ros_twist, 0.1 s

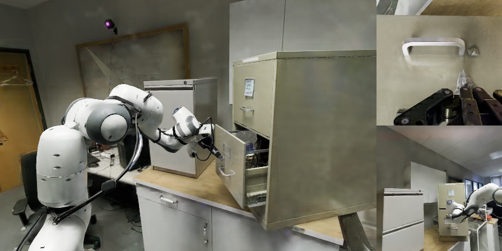R 683 -181 279, 44 -46 -77, 73 68 1, 1. Camera -183 -552 695, 81 53 -24, 54 -84 -4

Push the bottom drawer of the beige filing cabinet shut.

twist: {linear: {x: 0.088, y: -0.090, z: 0.000}, angular: {x: 0.00, y: 0.00, z: 0.00}}
gripper: {position: 0.000}
